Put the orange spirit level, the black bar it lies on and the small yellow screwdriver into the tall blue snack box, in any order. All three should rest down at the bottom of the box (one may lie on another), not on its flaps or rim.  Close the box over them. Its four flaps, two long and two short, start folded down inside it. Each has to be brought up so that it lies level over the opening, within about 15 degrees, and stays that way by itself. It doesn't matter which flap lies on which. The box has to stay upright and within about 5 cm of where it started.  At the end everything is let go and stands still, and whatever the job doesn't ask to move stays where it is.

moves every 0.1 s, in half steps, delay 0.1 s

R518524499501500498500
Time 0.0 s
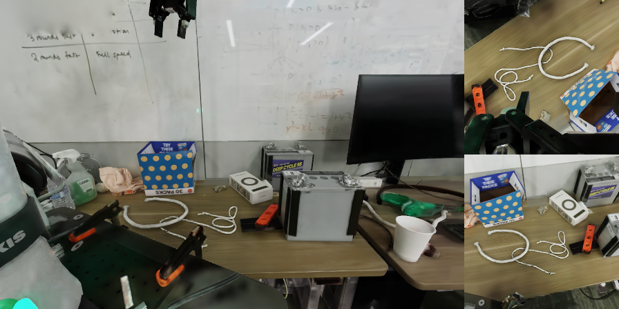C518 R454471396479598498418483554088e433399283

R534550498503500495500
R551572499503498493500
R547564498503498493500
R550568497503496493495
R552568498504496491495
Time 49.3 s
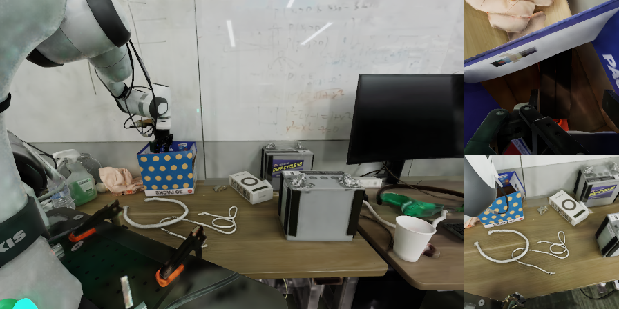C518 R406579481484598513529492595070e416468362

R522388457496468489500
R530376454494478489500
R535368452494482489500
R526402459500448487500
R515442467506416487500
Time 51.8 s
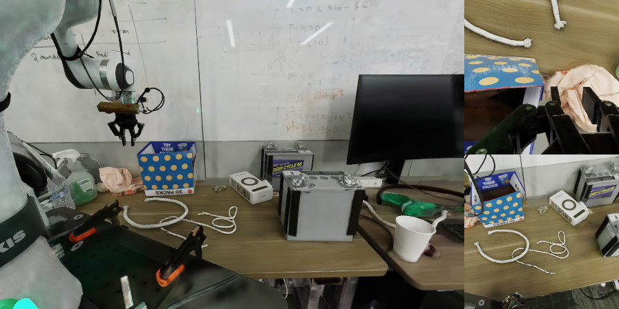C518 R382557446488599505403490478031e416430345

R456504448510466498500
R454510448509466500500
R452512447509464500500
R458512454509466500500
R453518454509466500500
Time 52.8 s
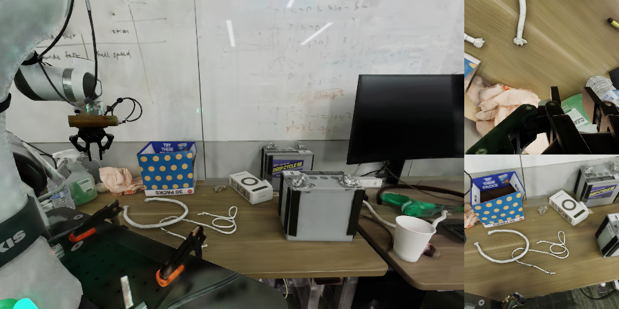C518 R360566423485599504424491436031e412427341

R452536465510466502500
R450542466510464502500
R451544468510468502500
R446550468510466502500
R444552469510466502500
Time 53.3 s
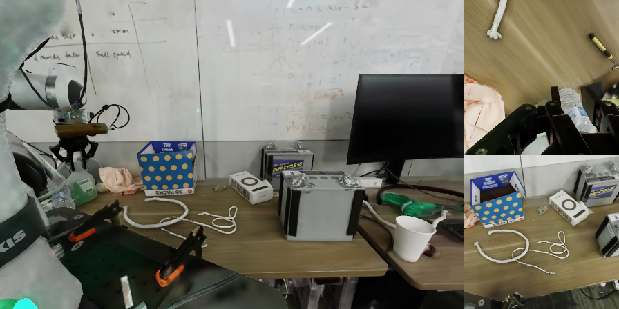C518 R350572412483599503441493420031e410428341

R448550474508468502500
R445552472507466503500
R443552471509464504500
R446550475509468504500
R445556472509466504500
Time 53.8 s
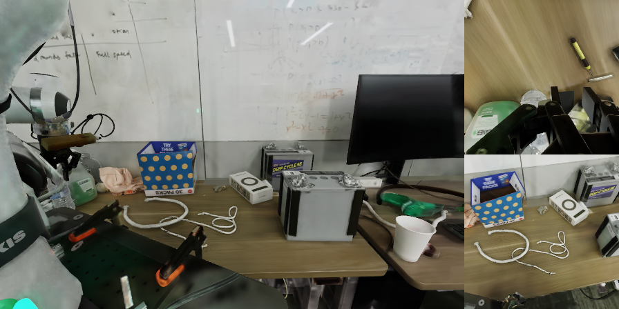C518 R340579401482598502461494408031e406432343

R443560471509464504500
R448556478509468504500
R448564483509466504500
R452568489509466504500
R453570496509468504500
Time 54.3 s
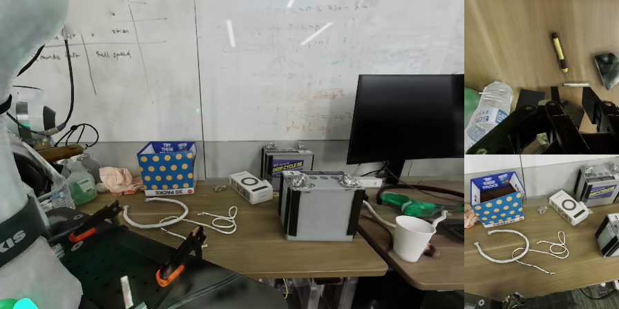C518 R332588391481598500484496401031e402438345

R463556509506480505500
R468554516506484505500
R472548522506486505500
R474546523506486505500
R475546521505488504500
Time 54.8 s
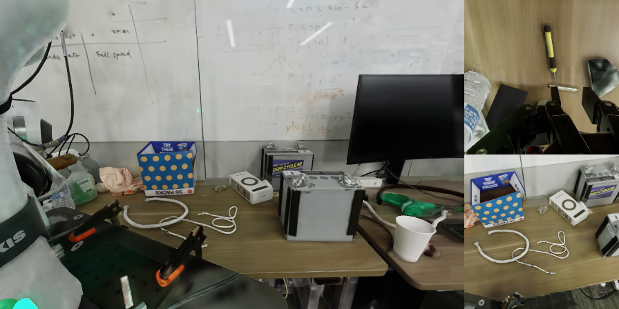C518 R328595387479598498498497400031e399444347

R476542522505490504500
R478538523505492504500
R482536525505492503500
R482534525505494503500
R482534525505494503500
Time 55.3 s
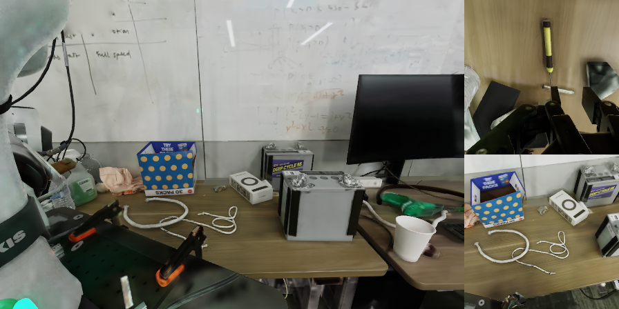C518 R326599386479598497505497400031e398448349

R482530525505496504500
R484526526505498504500
R487522527505500503500
R489518528505502503500
R491516529505502503500
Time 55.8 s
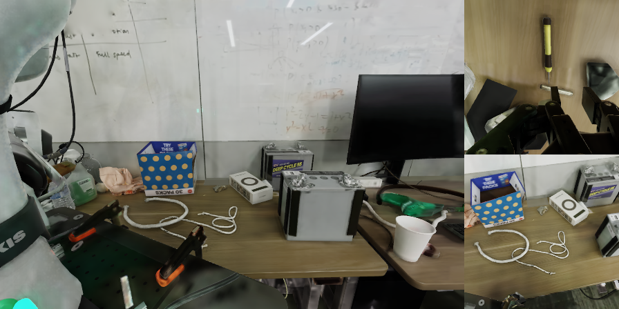C518 R325601385479598496508498400031e398450350

R491516529505502503500
R493516525
R498516519
R499510511
R500504504
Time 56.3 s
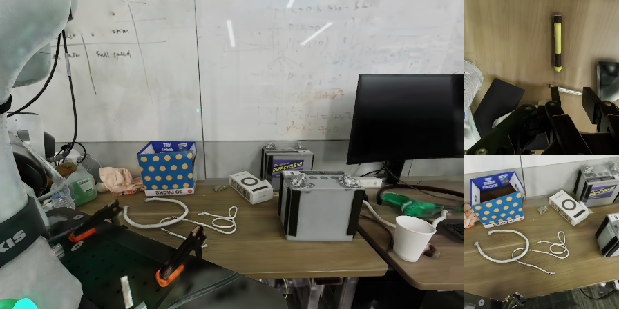C518 R324603389477597498507500400031e397452350

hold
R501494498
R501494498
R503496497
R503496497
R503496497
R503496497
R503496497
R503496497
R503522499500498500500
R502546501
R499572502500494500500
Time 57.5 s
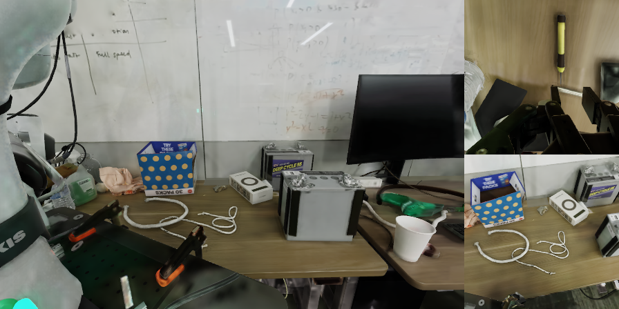C518 R324604389478598499507500400031e396455351

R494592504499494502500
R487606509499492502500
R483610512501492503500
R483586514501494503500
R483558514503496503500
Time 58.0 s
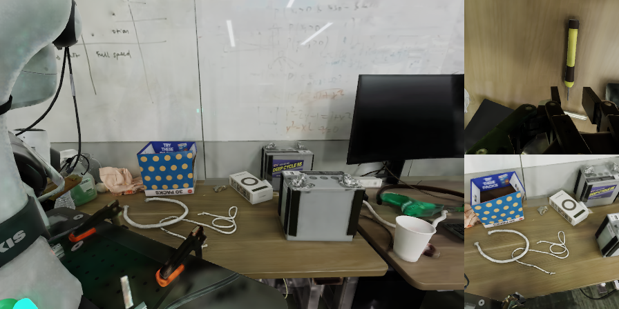C518 R325618388479598496510499401031e395464353

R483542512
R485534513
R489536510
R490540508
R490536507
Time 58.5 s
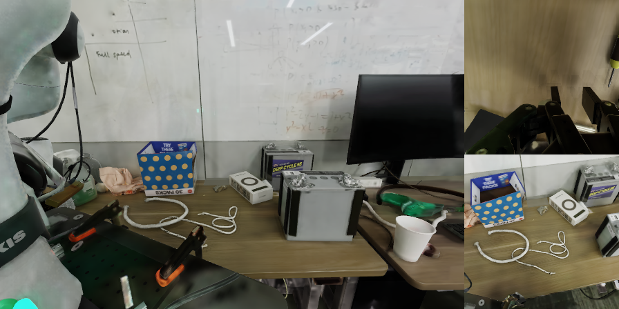C518 R324623389478598497511499401031e394470353

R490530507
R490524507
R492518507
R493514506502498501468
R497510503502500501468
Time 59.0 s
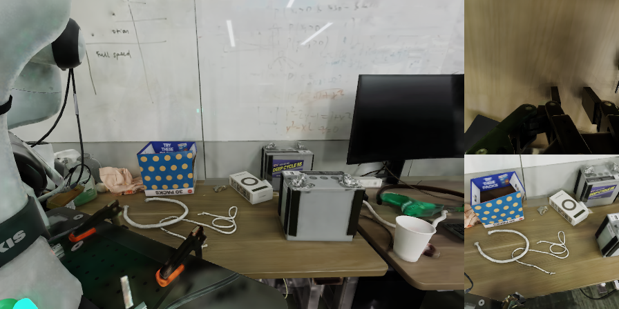C518 R323626390478597497512500401028e393473354

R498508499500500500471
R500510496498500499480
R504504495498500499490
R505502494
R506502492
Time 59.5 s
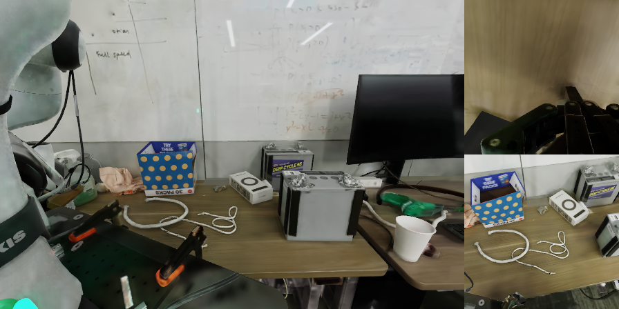C518 R322626391477597498512501401000e393472353

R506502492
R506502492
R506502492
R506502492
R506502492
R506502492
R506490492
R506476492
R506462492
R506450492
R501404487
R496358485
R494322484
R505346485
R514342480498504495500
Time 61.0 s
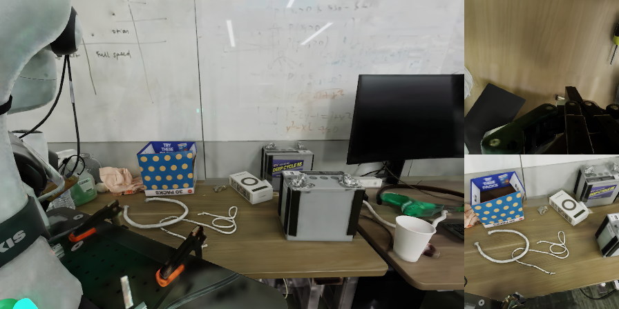C518 R318611390476597498514502401000e395462352

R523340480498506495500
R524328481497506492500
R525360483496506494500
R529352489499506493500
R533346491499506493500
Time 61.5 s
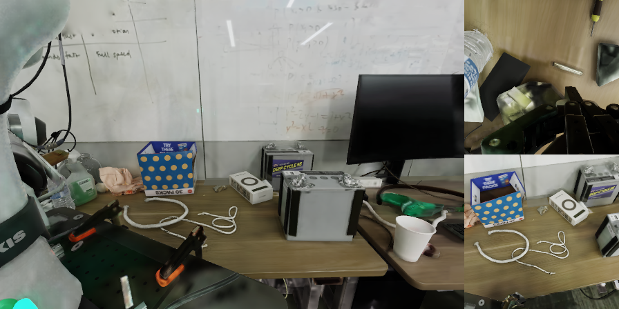C518 R318588390478598499514502401000e400443347

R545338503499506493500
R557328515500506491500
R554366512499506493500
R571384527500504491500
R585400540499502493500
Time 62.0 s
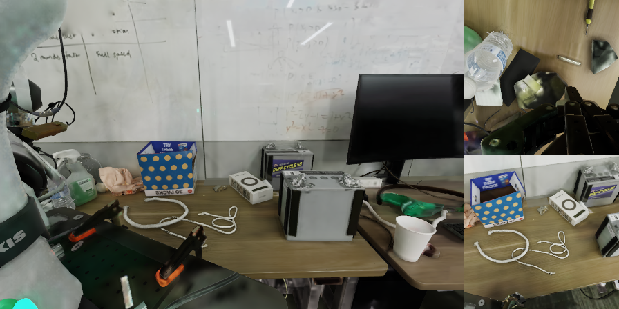C518 R324565396482598500511502401000e407429341

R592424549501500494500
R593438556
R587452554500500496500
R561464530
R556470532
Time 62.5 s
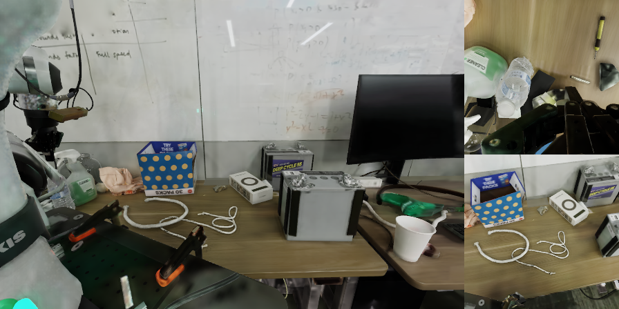C518 R340558408486599501511503401000e414424339

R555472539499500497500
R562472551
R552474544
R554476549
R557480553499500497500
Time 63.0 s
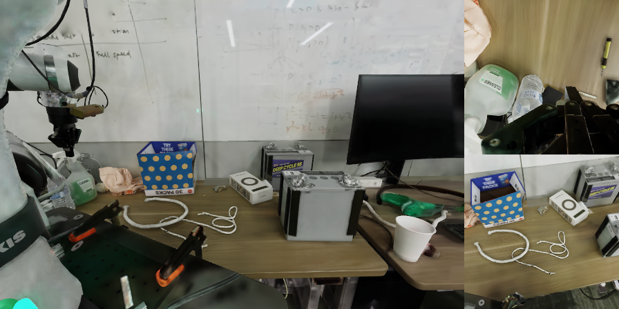C518 R350557416488599502511503401000e419424341

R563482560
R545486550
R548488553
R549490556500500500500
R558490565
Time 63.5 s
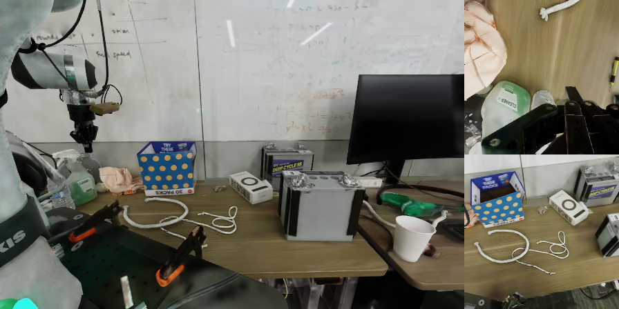C518 R360557425490599502510503401000e422426343

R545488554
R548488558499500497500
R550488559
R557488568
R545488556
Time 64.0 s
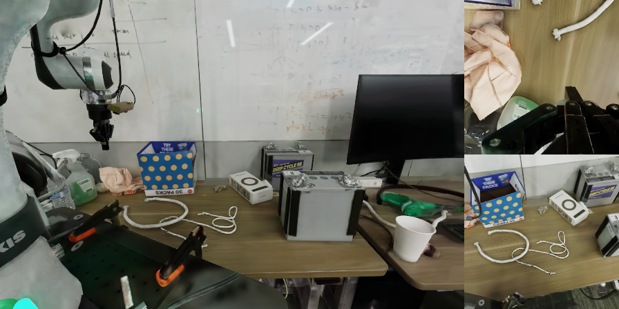C518 R371557435492600502510503401000e425429346

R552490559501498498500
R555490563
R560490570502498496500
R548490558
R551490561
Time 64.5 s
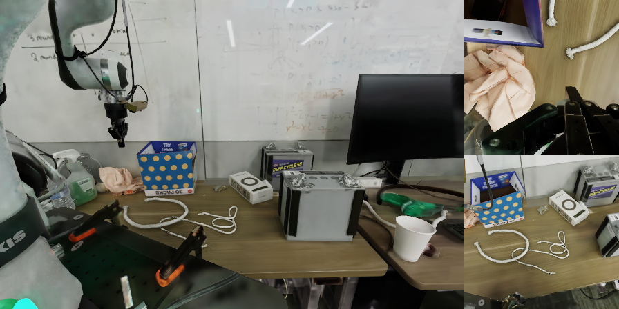C518 R382557445493600503510504401000e428433349

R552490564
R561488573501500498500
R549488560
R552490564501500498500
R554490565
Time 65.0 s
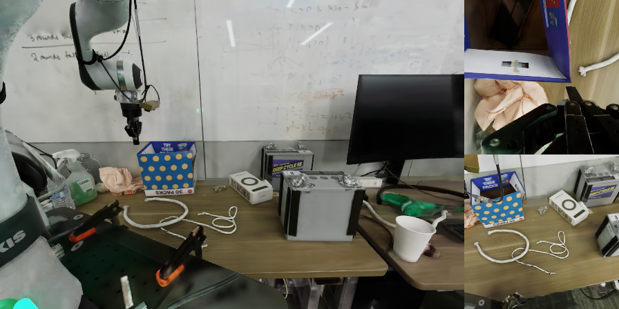C518 R392558455495600504509504400000e431438353

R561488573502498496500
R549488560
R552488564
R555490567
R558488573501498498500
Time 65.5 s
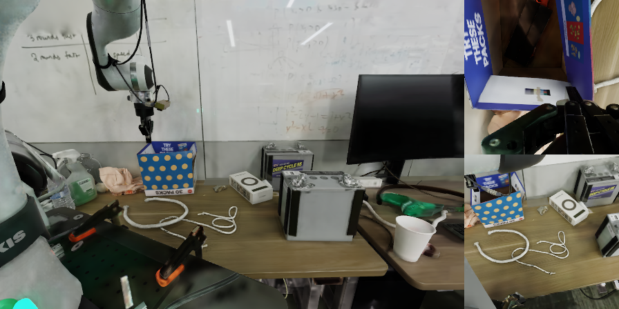C518 R402558464497600504509504401000e433444356

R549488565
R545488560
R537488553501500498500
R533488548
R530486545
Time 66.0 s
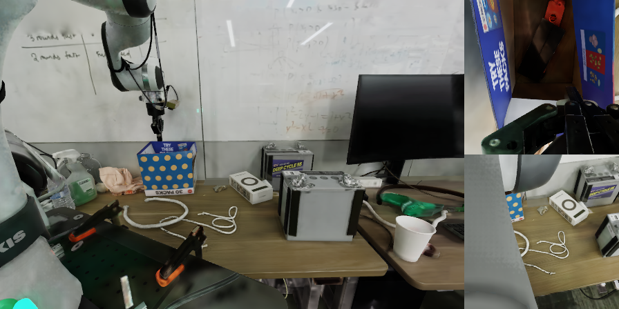C518 R410559473498600504509504401000e434451360

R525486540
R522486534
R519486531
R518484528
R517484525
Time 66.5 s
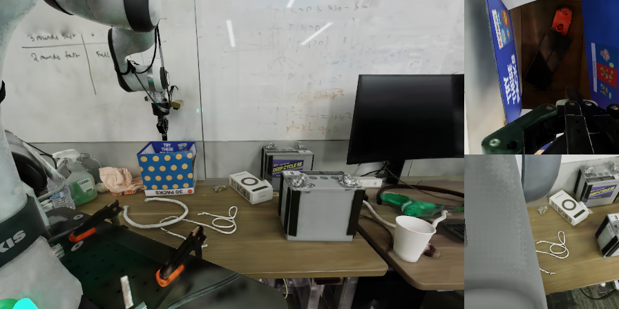C518 R414559477499600504509504401000e434457362

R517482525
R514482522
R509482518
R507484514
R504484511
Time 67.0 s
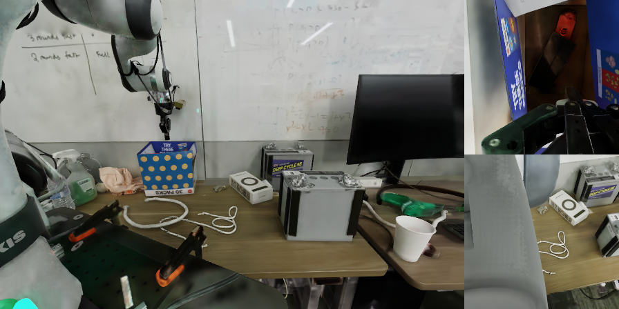C518 R416559480499600504509504401000e434460362

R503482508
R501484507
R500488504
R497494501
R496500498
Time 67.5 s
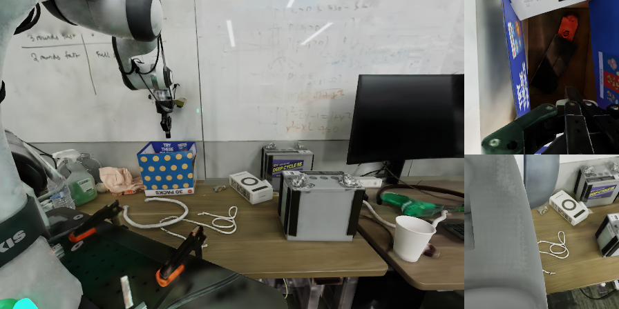C518 R417557481499600505510505401000e434460363

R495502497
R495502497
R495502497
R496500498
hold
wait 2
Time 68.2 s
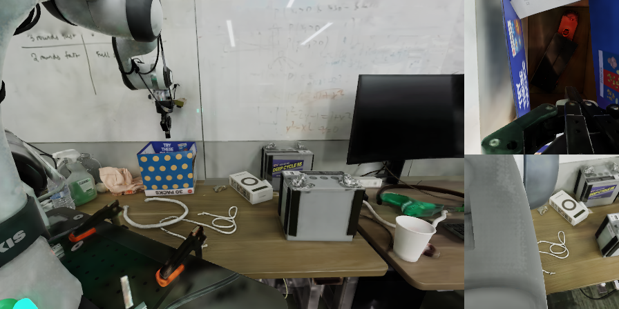C518 R416557481498600504510505401000e434460363

hold
R480498477500500500514
R458498456499500502506
R440498435
R452492438500502500495
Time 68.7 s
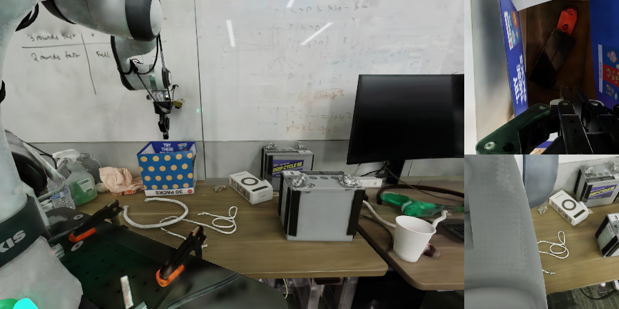C518 R411559478496600504511504401006e434458362

R452486427500502500506
R453482421500504500506
R446484411499504502505
R459484422
R458486419500506500506
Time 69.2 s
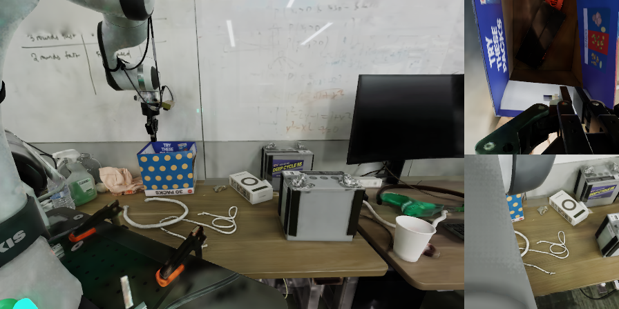C518 R400558468494600503513503401012e432449359

R457486416502506501506
R449486410502506501506
R459486422
R457486421500506500506
R454486419502506501506
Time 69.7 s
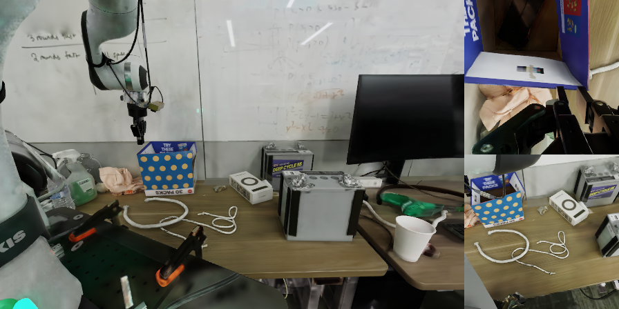C518 R390558457492600502513503401020e431441355

R447488414501504503505
R459490426
R458492423502504501507
R457496423502506501507
R448500416502506501507
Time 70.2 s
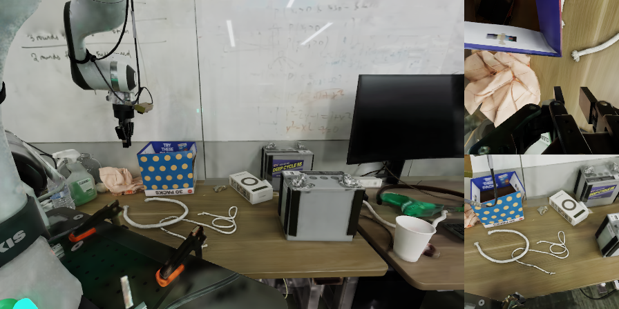C518 R380559447489599500513502401032e429436352

R460498430
R458500430
R456504429502506501500
R448508423
R460506435
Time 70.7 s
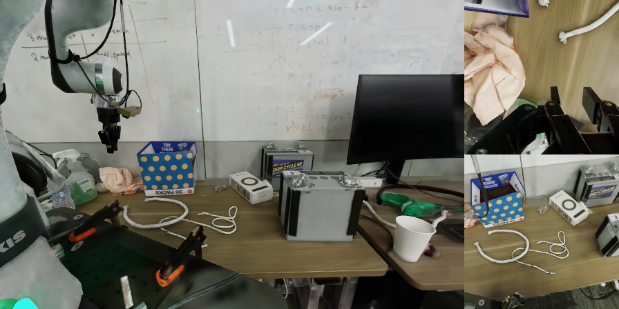C518 R369562436488599499513501401032e426433349

R458510434502504501500
R456514433
R451520429504504502500
R462514440504504502500
R458518439
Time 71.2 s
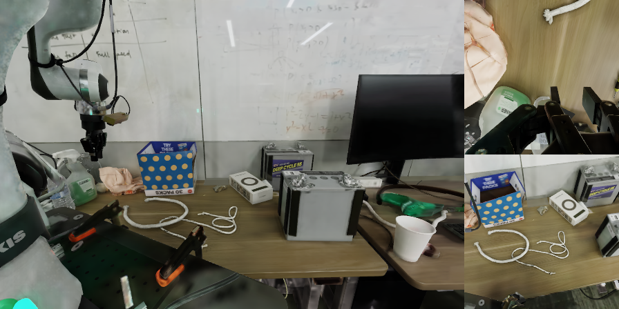C518 R359567425486599498513500401032e423433349

R455522440504504502500
R449528434
R459524446504504502500
R456530447
R454534448504504502500
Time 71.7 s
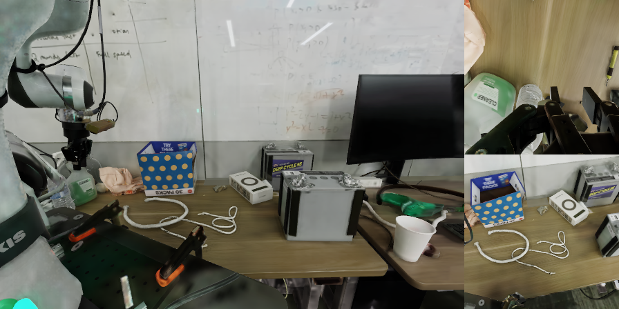C518 R350571415484599498513500401032e418433348

R447540442504504502500
R460534453
R458536452504502502500
R457538451
R450542446504502502500
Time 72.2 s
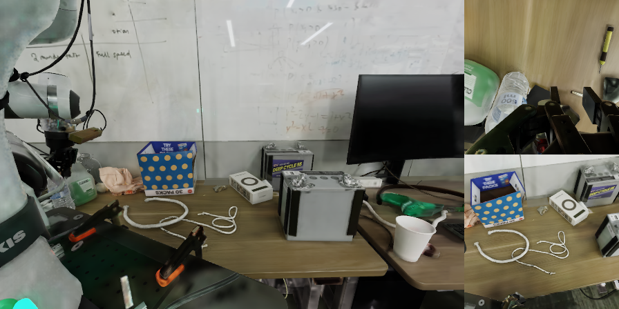C518 R340578406481598496513499401032e413436349

R459536455
R458542454
R457548456504502502500
R455552455505502503500
R462546463505502503500
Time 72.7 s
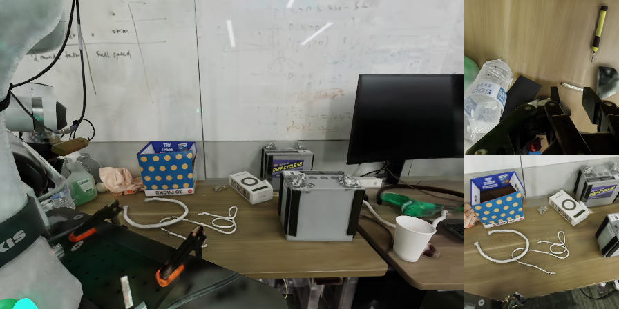C518 R331585397480598495513498401032e408440349

R469548472
R476544480504504502500
R479540488
R479536493
R482532496
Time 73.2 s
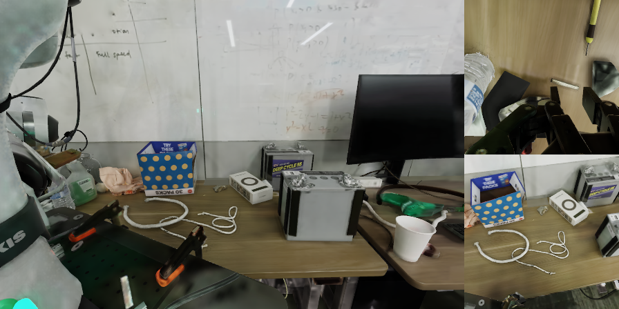C518 R326593391479598495513498401032e403445350

R482526496506502501500
R484522497506502501500
R486520498
R486518496
R486518496
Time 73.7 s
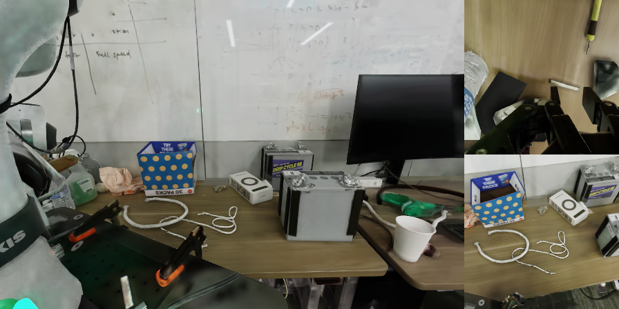C518 R324597390478597495513498401032e401449351

R489514499
R491510500
R494506504
R496502505
R497502503
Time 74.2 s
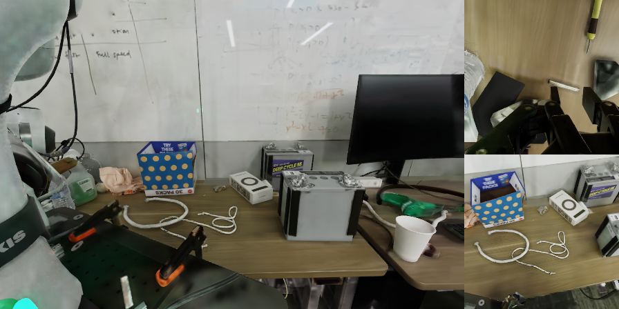C518 R324599389478597495513498401032e400450351

R495500502
hold
hold
hold
hold
